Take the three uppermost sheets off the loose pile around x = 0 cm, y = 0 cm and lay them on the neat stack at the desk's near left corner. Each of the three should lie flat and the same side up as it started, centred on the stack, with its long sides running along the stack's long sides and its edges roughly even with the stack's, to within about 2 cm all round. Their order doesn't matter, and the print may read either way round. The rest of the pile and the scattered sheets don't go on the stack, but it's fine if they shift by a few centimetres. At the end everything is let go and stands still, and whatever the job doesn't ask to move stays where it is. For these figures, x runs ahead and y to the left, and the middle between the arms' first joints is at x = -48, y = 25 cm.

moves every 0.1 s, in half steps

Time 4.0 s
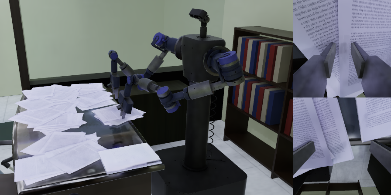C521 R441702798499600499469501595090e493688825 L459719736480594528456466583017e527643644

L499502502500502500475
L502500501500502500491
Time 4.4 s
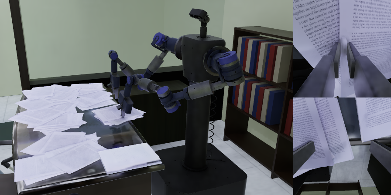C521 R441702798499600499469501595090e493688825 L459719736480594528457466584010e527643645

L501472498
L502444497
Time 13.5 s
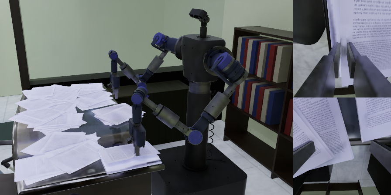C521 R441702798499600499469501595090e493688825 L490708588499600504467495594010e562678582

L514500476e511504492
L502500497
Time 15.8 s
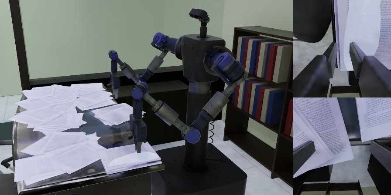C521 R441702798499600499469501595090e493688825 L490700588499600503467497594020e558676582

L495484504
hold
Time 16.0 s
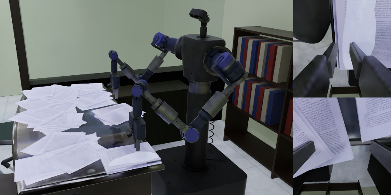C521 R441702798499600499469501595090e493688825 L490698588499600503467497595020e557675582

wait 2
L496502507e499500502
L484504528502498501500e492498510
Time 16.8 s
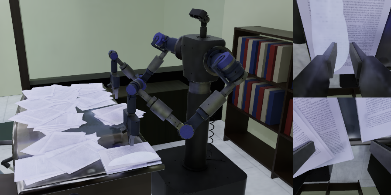C521 R441702798499600499469501595090e493688825 L479702610497600506462493592020e551673590

L446514660507494504500e458482555
L451514676507492504500e453476563
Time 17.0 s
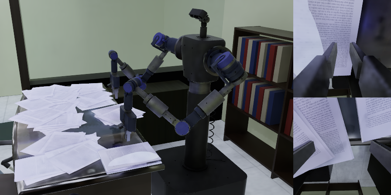C521 R441702798499600499469501595090e493688825 L473704628495599509459490591020e547671596

L460514688505490503500e453472568
L470514694506490501500e455468573
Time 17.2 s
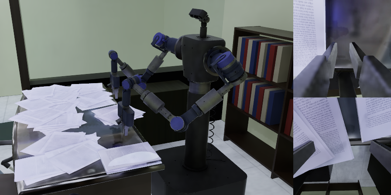C521 R441702798499600499469501595090e493688825 L469706649494599511455488588020e542668604

L481512695507488504500e458466575
L495514691507486504500e463464575
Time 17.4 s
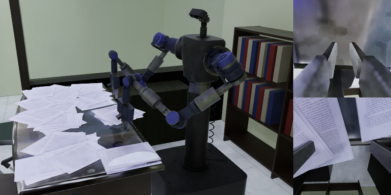C521 R441702798499600499469501595090e493688825 L468708670492599513449484585020e537664612

L506516684505484503500e466462577
L512514672503484502500e470460579
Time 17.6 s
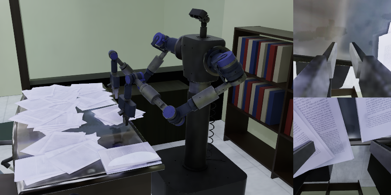C521 R441702798499600499469501595090e493688825 L469710690490598514443483581020e534660620

L518514658505484503500e476460576
L520516641505484503500e482462570
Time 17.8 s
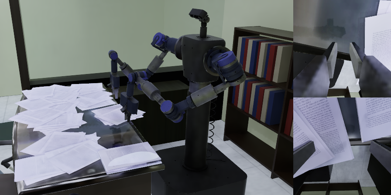C521 R441702798499600499469501595090e493688825 L470711706488598516438480576020e532656628

L520516621503484504500e486464566
L519512602503484504500e490466559
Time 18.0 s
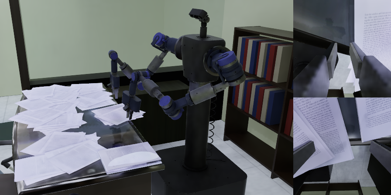C521 R441702798499600499469501595090e493688825 L473713719486598516433479571020e530652635

L518510583503488504500e493472549
L513508564503490504500e497478539
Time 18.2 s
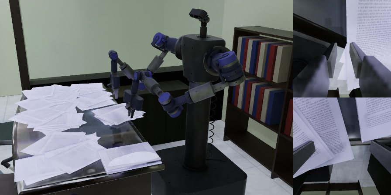C521 R441702798499600499469501595090e493688825 L474714725484597516431478569020e530650639

L509506546502492501500e498484529
L505504523502496501500e498490515
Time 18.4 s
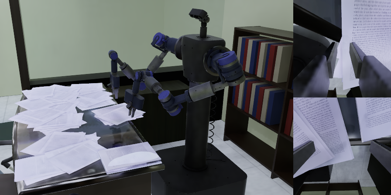C521 R441702798499600499469501595090e493688825 L475715731483597517428477566020e530648642

L502502508e499498502
hold
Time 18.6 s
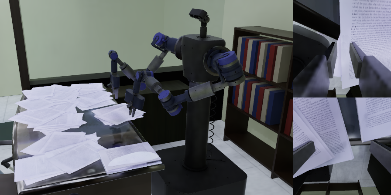C521 R441702798499600499469501595090e493688825 L476715732483597517429476566020e530648643

hold
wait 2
L496502500
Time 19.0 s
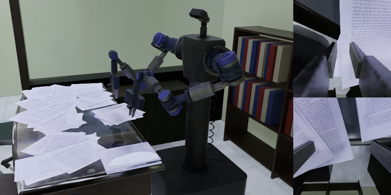C521 R441702798499600499469501595090e493688825 L475715732483597517428476566020e530648643

L492506498498498499500
L493516501
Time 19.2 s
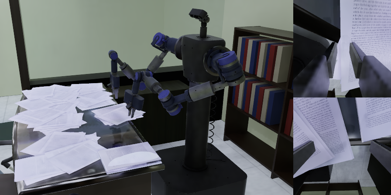C521 R441702798499600499469501595090e493688825 L474716731483597516427477565020e529648643

L495524504e492488498
L498522503e490484494
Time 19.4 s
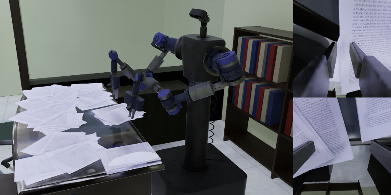C521 R441702798499600499469501595090e493688825 L475719733483597516428477566020e529646644

L496508500499500502480
L498502499499500502480
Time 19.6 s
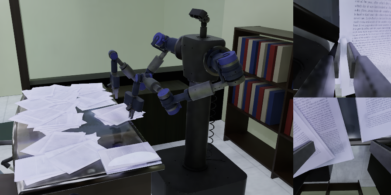C521 R441702798499600499469501595090e493688825 L474720733483597516428477565010e529645643

L500500500500500500491
L500500500500500500491
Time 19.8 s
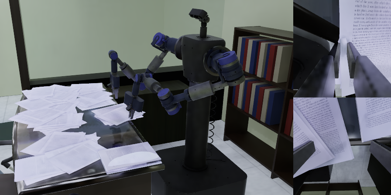C521 R441702798499600499469501595090e493688825 L474720733483597516428477565010e529645643

L500500500500500500491
L502472501
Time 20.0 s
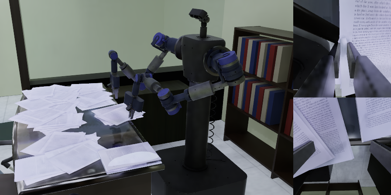C521 R441702798499600499469501595090e493688825 L474719733483597516428477565010e528645643

L504444497
L508420490
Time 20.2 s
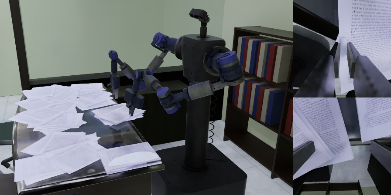C521 R441702798499600499469501595090e493688825 L475712732483597516428477565010e526642642

L512408486e469450469
L507446492e478462478
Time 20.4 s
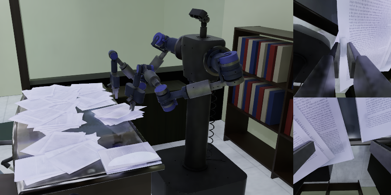C521 R441702798499600499469501595090e493688825 L476702731483597516428476565010e524638640

L497486496
hold
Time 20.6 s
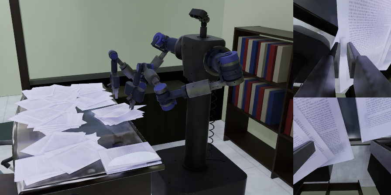C521 R441702798499600499469501595090e493688825 L476701731482597516428476565010e523636639

hold
hold
L499500497e500504496
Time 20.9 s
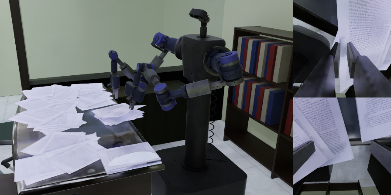C521 R441702798499600499469501595090e493688825 L476701731482597516428476565010e523636639

L494498485500504500491e500508488
L489496474500508500491e502514480
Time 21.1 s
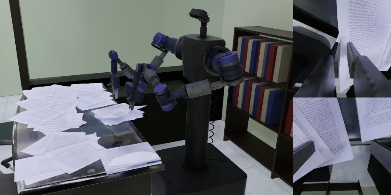C521 R441702798499600499469501595090e493688825 L475701729483597516430476567010e523638638

L483494461500508500491e504522472
L478496444500510500491e506528464
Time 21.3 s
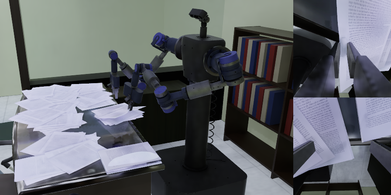C521 R441702798499600499469501595090e493688825 L473701724483597517432476570010e524640634

L473496430500514500491e508534456
L470496415498514499491e511538451
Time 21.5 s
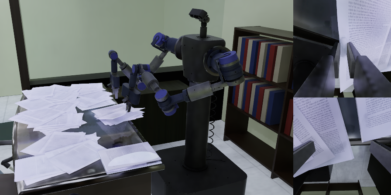C521 R441702798499600499469501595090e493688825 L470700716484597517437476574010e525644629

L469500398498514499491e516542447
L466502383498516499491e521546441
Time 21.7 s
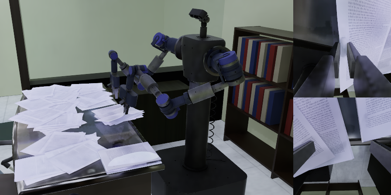C521 R441702798499600499469501595090e493688825 L466700704485597518442477578010e526648623

L469506366497514498491e525548438
L476510354496514500491e531548435
